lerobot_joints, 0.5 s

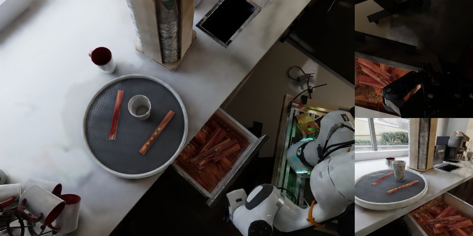R joints 26 -3 20 -152 -19 147 76, 299 282 -7, 11 -15 -98, 24 96 -12, 4. Camera 524 262 1131, 6 -23 -97, -97 -26 0
{"j1.pos": 26.4, "j2.pos": -2.7, "j3.pos": 20.1, "j4.pos": -152.4, "j5.pos": -19.2, "j6.pos": 146.9, "j7.pos": 75.6, "grip.pos": 4}

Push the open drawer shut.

{"j1.pos": 25.0, "j2.pos": 9.6, "j3.pos": 17.2, "j4.pos": -152.7, "j5.pos": -49.0, "j6.pos": 160.8, "j7.pos": 113.5, "grip.pos": 0}
